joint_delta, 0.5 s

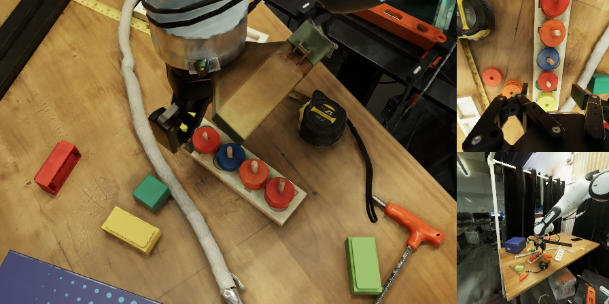R joints 6 15 -7 -123 1 139 87, 567 -10 53, 0 1 -100, 100 3 0, 66. Camera 763 201 546, -34 -30 -89, -66 75 0

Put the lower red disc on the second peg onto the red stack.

R499530501497505532495501
